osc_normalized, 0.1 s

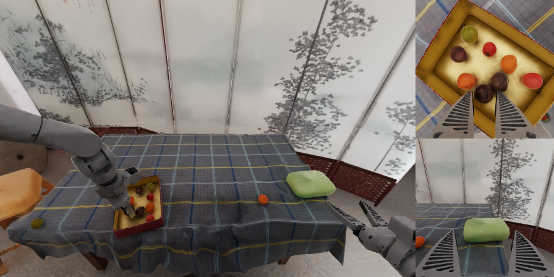R 405 -497 133, 97 0 -26, 0 -100 0, 119. L 452 334 29, 15 4 -99, -63 -77 -13, 49. Base. Camera 48 23 675, 82 -3 -57, -2 -100 2

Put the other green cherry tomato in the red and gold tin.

[0.000, 0.000, 0.000, 0.000, 0.000, 0.000, -0.98, -0.015, -0.006, 0.057, -0.003, 0.004, -0.001, 0.19, 0.000, 0.000, 0.000]
